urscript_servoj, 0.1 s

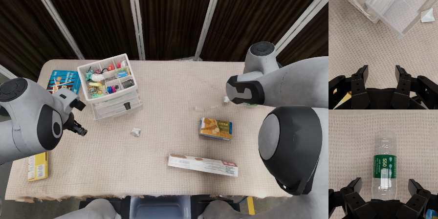R joints 4 20 -18 -127 -23 148 52, 537 -427 99, -1 -32 -95, -100 2 1, 85. L joints 20 -27 -9 -165 -6 138 1, 332 323 184, 1 0 -100, -50 -87 0, 49. Camera 148 -13 858, 37 0 -93, 1 -100 1
servoj([0.0647, 0.3570, -0.3077, -2.2143, -0.3947, 2.5816, 0.9158]) # right
rq_move(1) # right
servoj([0.3512, -0.4627, -0.1520, -2.8730, -0.1001, 2.4171, 0.0254]) # left
rq_move(107) # left

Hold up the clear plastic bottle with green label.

servoj([0.0418, 0.4533, -0.3124, -2.1974, -0.3926, 2.6672, 0.9139]) # right
rq_move(106) # left
